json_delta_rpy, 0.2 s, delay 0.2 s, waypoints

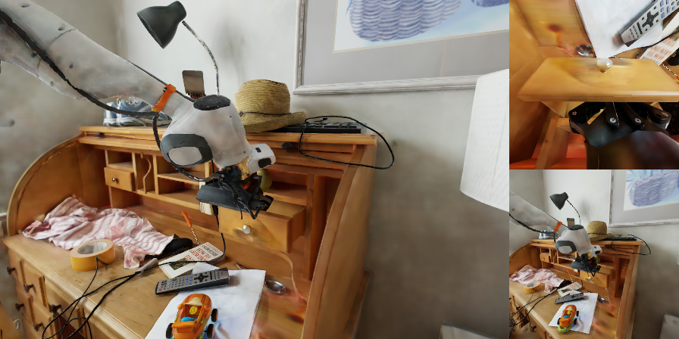R 746 -267 194, 51 7 -86, -11 99 1, 2. Camera 236 -662 454, 77 61 -20, 62 -78 0

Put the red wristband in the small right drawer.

{"arm": {"position": {"x": 14.7, "y": -6.3, "z": 3.4}, "rotation": {"roll": -0.4, "pitch": -2.9, "yaw": 0.1}, "grip": 0.00}}
